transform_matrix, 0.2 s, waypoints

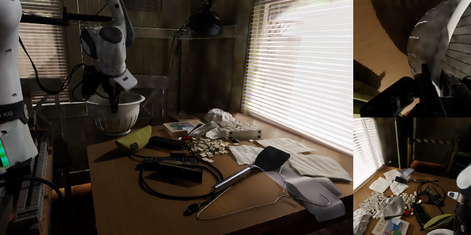R 326 306 140, 10 57 -82, 17 80 58, 14. Camera 139 -663 383, 42 87 -28, 90 -43 2
matrix: -0.980 0.169 0.103 0.326 0.197 0.799 0.569 0.306 0.014 0.578 -0.816 0.140; gripper: 0.014

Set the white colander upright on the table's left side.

matrix: -0.980 0.170 0.103 0.325 0.198 0.799 0.568 0.306 0.014 0.577 -0.816 0.141; gripper: 0.054
